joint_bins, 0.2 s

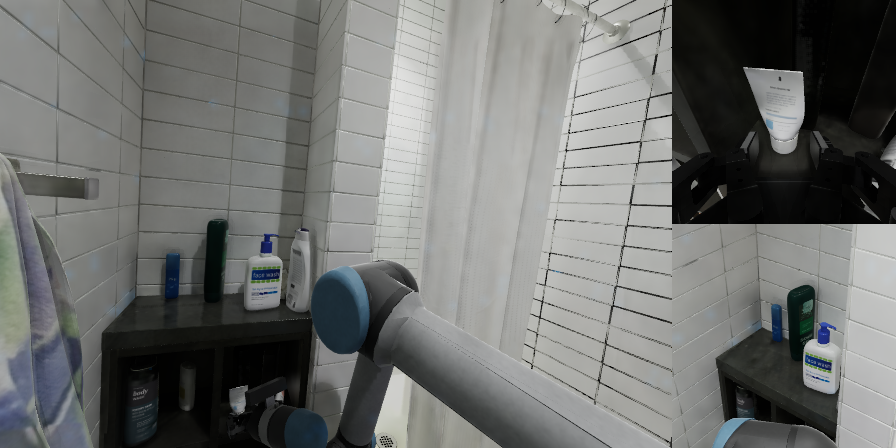R joints -162 -12 92 -234 -96 3, 678 334 32, 88 18 -44, 20 -98 0, 47. Camera 24 518 591, 85 -53 -8, -52 -85 9

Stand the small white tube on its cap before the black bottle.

130 124 151 109 126 129 140
